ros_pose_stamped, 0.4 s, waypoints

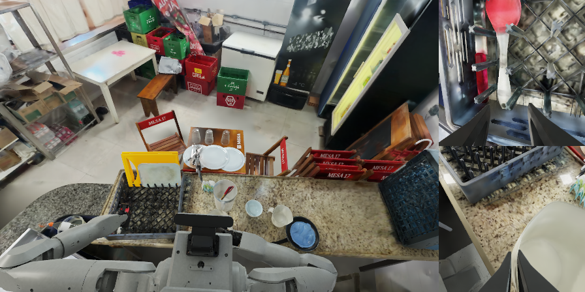R 309 -6 237, 43 55 -71, 84 -54 9, 7. L 343 572 131, 16 32 -93, 8 -95 -31, 40. Camera -52 -39 1439, 64 1 -77, 5 -100 3
right_pose: {position: {x: 0.3088, y: -0.0064, z: 0.2368}, orientation: {x: -0.805, y: -0.457, z: -0.351, w: 0.143}}
right_gripper: {position: 0.0066}
left_pose: {position: {x: 0.3425, y: 0.5719, z: 0.1311}, orientation: {x: -0.983, y: -0.027, z: -0.087, w: 0.161}}
left_gripper: {position: 0.0402}

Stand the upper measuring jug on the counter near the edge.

right_pose: {position: {x: 0.2823, y: 0.0403, z: 0.1068}, orientation: {x: -0.783, y: -0.508, z: -0.336, w: 0.128}}
right_gripper: {position: 0.0000}
left_pose: {position: {x: 0.3422, y: 0.5696, z: 0.1292}, orientation: {x: -0.982, y: -0.028, z: -0.086, w: 0.164}}
left_gripper: {position: 0.0422}
